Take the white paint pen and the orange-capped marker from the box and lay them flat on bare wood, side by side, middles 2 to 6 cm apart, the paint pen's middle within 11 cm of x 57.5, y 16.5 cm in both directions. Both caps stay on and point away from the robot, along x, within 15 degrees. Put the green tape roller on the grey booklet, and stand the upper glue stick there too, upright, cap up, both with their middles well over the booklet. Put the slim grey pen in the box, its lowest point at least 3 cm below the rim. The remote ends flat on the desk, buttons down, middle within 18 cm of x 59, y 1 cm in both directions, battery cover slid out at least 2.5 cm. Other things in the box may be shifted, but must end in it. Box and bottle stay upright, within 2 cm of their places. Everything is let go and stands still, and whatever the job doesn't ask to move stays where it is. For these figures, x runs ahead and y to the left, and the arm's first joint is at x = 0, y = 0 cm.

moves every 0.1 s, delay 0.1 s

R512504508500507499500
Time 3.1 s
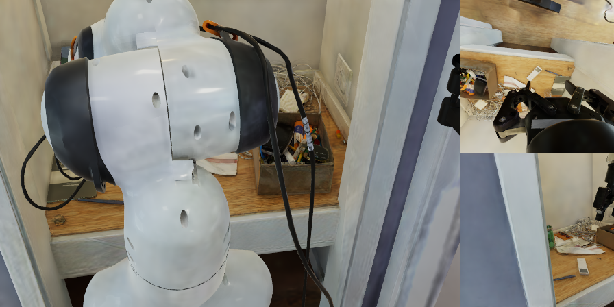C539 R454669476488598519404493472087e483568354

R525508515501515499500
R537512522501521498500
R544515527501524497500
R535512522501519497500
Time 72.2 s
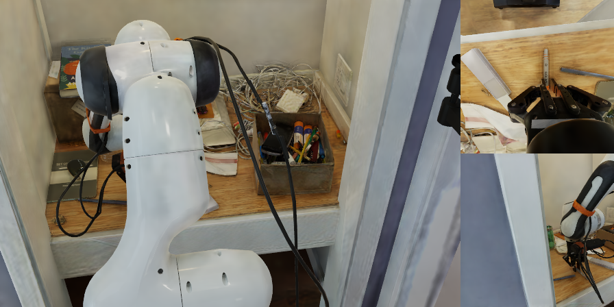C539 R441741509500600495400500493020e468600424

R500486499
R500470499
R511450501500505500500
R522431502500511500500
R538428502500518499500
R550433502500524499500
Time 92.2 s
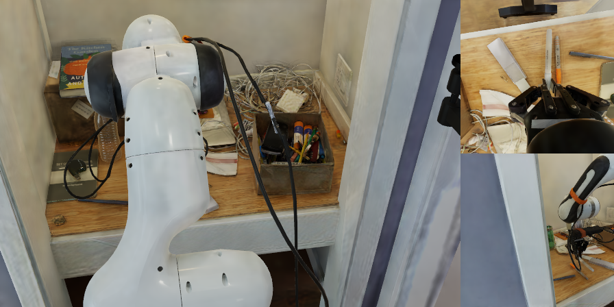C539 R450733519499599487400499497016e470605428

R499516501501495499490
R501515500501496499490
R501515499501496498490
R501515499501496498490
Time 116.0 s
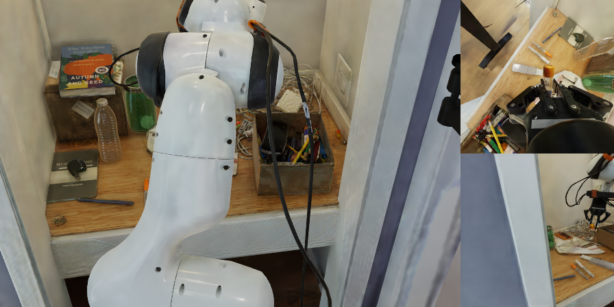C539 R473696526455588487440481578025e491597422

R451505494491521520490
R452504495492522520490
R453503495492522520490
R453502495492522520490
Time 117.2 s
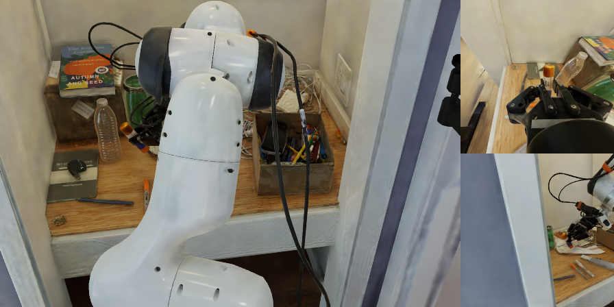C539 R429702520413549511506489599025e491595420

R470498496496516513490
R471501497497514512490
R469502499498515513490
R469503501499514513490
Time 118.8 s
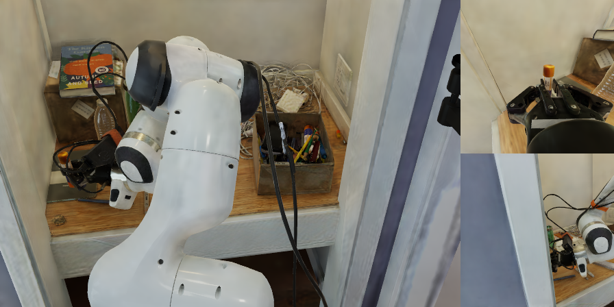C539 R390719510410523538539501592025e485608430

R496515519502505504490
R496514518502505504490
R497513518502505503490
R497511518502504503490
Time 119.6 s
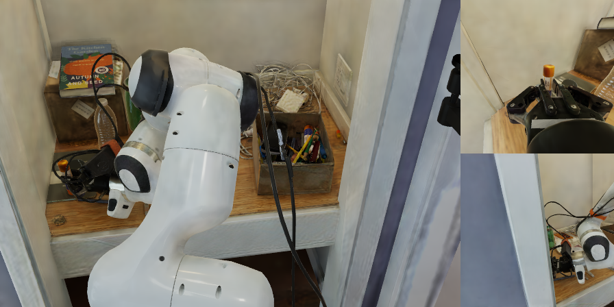C539 R389726511411522539541501591025e485614433

R499505516503503503490
R498503516503503502490
R499502515502503502490
R499502515502503502490
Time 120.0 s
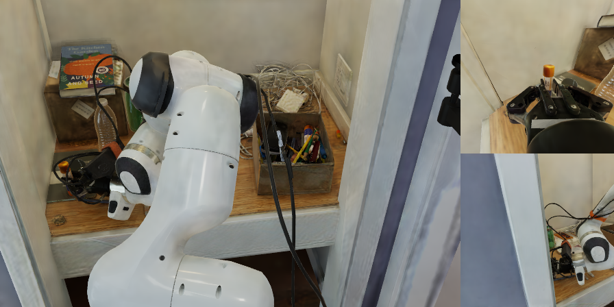C539 R389727511411521539541501591025e484615434

R499502515502503502490
R499502513502503502490
R499502509
R499502504
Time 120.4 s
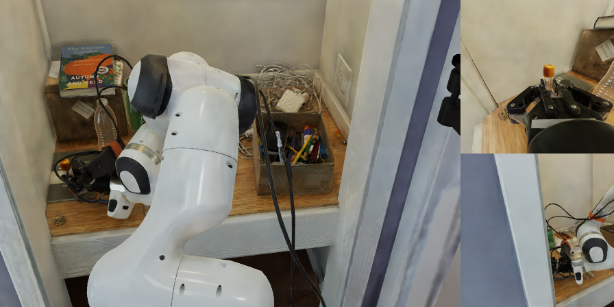C539 R389727515411519542542500591025e484616435

R501502502
R501502500
R501502500
R501502500
R501502500499500499523
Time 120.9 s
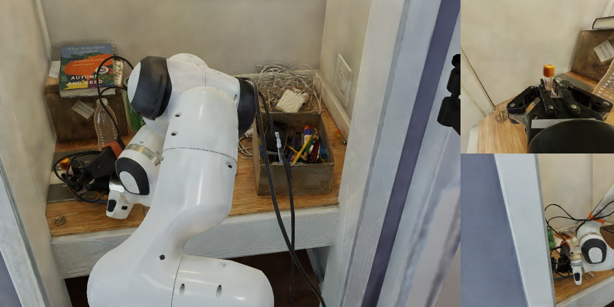C539 R388727515411518542543500590025e484617435

R501502500499500499523
R501502500499500499523
R501501499499500500515
R499499499499500500506
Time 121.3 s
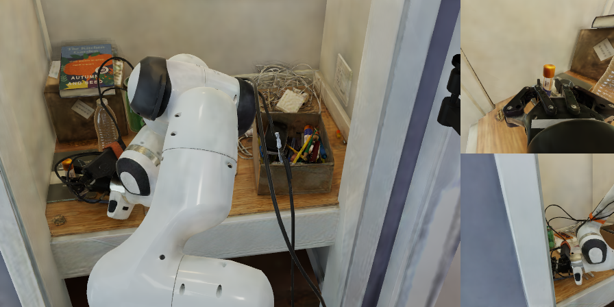C539 R389728515411519542543500590048e483617435

R499498499
R499498499
R499498499
R499497499
R499497499
R500497500
R501498500
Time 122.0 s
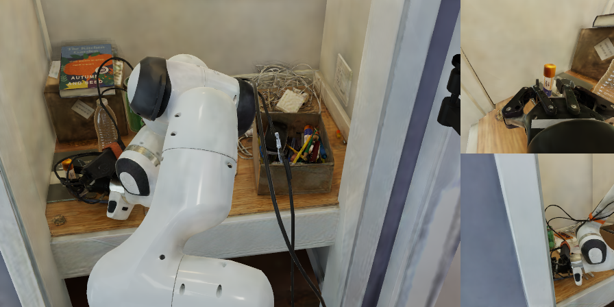C539 R388728515411519542543500590048e484617435

R513491494
R525484489
R525483488
R536470485497500494500
R544459482494499489500
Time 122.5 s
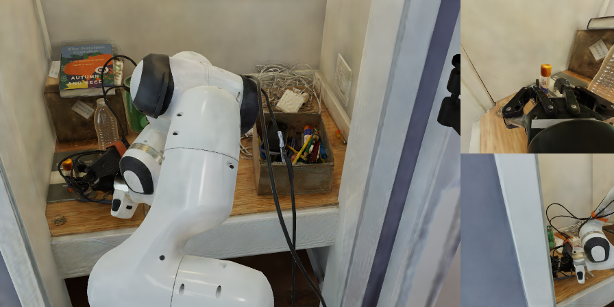C539 R396725515413522544545500589048e485610431

R548450482491498482500
R549444481489496477500
R541451479489495475500
R533461477489494474500
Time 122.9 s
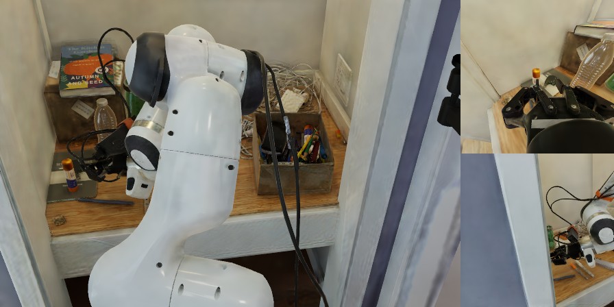C539 R407713516418541541545500589048e485597422

R522477474490493474500
R515490474490492473500
R510500476491492473494
R508505478491492474494
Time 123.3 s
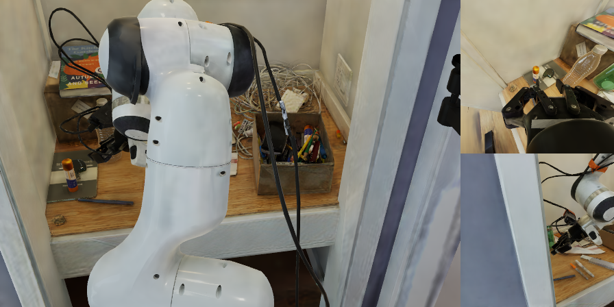C539 R412706512431565532539497592047e480587412

R507507480491492474492
R507509480491491474500
R507511481492491473495
R506512481492491473500
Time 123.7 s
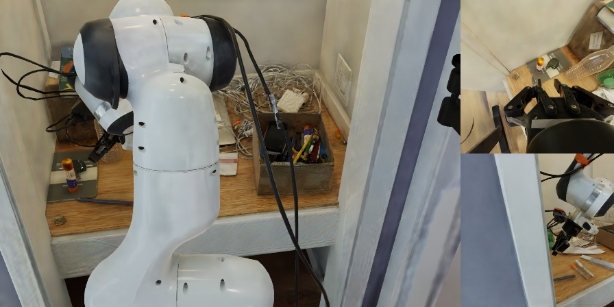C539 R412708509451585520529494595037e472584408

R506514481491491474489
R506515481491491474491
R508518483490491474494
R511521485490491473500
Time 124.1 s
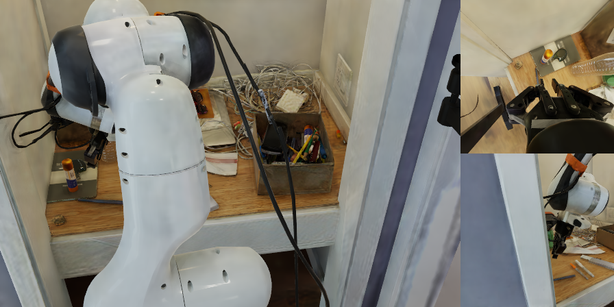C539 R412710504472595512520494598027e464584406

R514530488490492473500
R517537491490492475500
R518538494492493479500
R519536498493495484500
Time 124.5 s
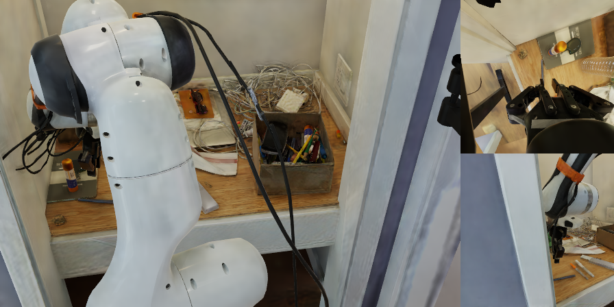C539 R412715501490599505513496599028e459586407

R520531500495497489500
R520526500496498492500
R519522499496498493500
R517519499497498494500
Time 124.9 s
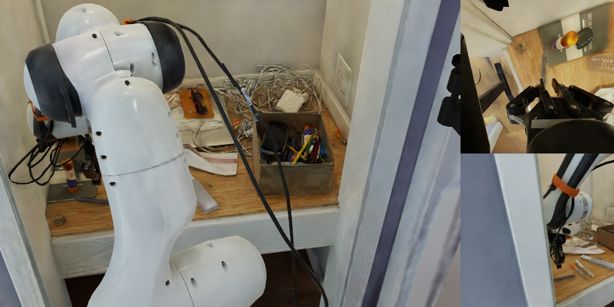C539 R415722502495600503512498599028e456590410

R516518498497497494500
R515518498497497494500
R515519498497497494500
R514517499497497495500
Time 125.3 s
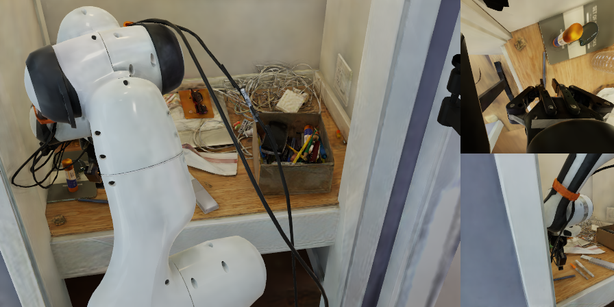C539 R416724501497600502512499599028e456591411

R513515499498497495500
R512512499498497495500
R512511499498497495500
R511510499498497496500
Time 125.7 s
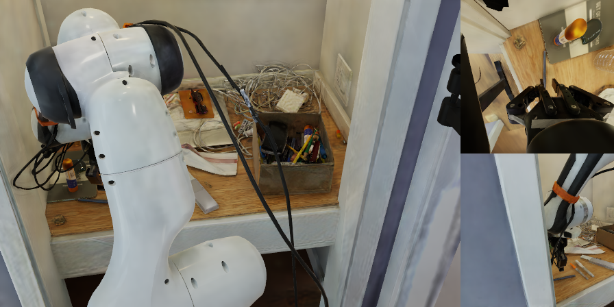C539 R416725501497600502512499599028e455592412

R511510499498497496500
R510509498498498496500
R507506498498498497500
R504503498
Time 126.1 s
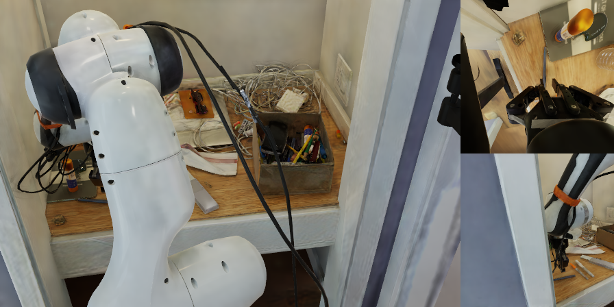C539 R419728501501600501510499599028e455593413

hold
R500498499
R499498499
R500498499
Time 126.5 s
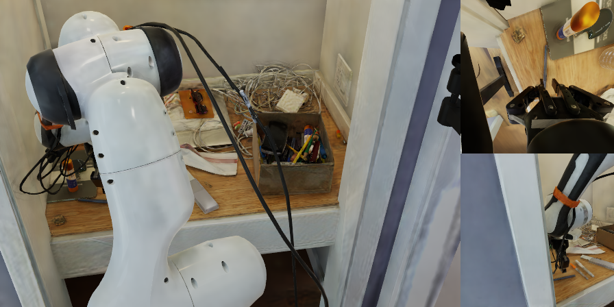C539 R419728501501600500510500600028e455593413

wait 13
R500509499
R500518499
R500518499
R498523501
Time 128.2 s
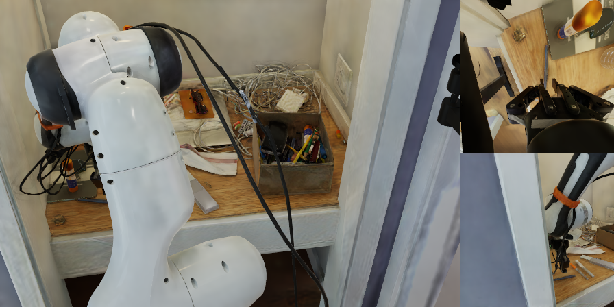C539 R420729500502600499510501600028e455594413

R497525503
R496526504
R496523505
R496521506
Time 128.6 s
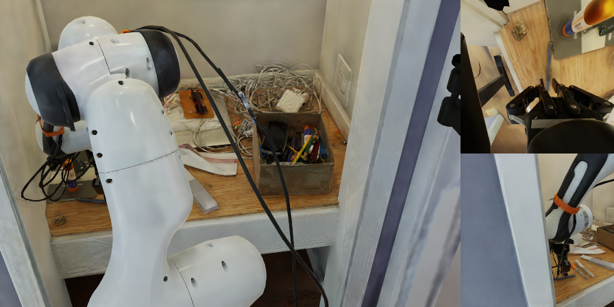C539 R420734499502600498509501600028e454595415

R496518507
R495517507
R495517507
R495517507
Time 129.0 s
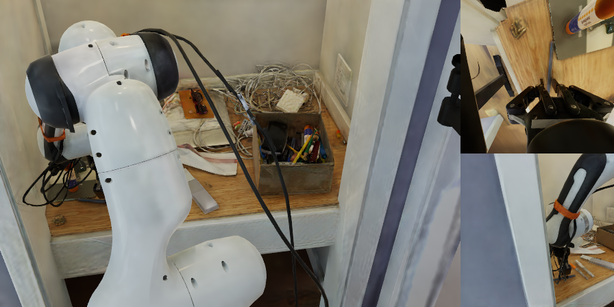C539 R420737499503600498509501600028e453597416

R494517508
R494514508
R494512508
R493510508
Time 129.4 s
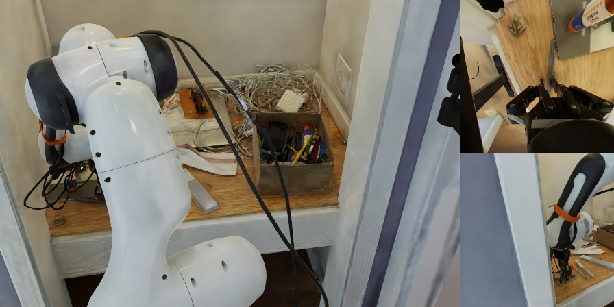C539 R421739499503600498509501600028e453598416

R493509508
R493509508
R494509508
R494508507
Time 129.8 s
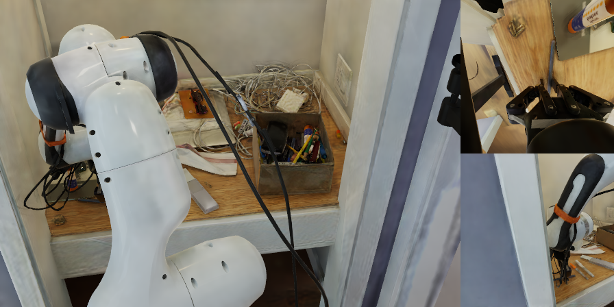C539 R420740500502600500509500600028e452599417

R495506505
R497503503
R500500500
hold
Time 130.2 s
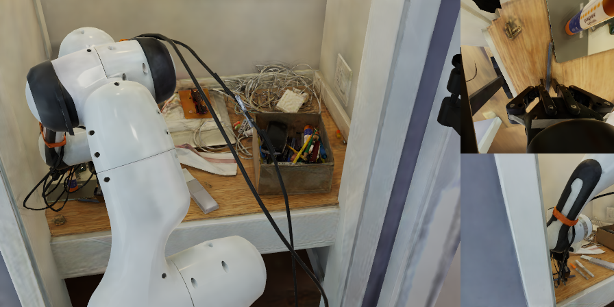C539 R419741501502600500509500600028e452600418

hold
hold
R501500499500500500472
R501500499500500500472
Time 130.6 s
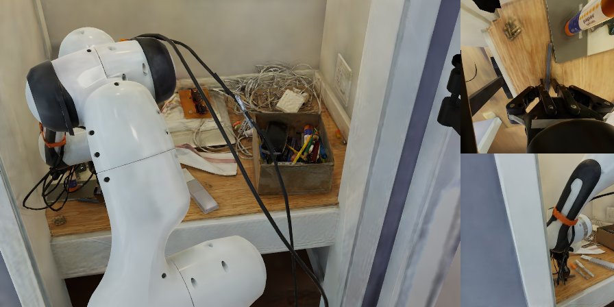C539 R419741501501600500509500600025e452600418

R501500499500500500475
R501498497500500499486
R501498497500500499491
R501498497500500499491
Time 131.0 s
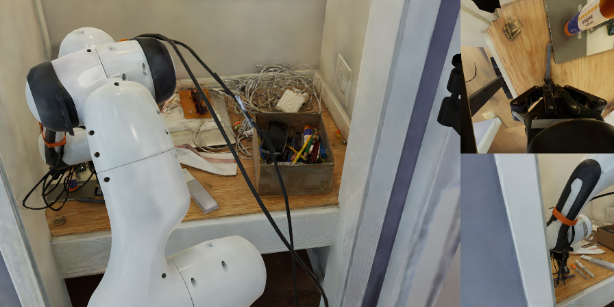C539 R419741501501600500509500600008e452600418

R501498498500500499491
R502498498
R502498498
R502498498
R502498498
R502488498
R502479498
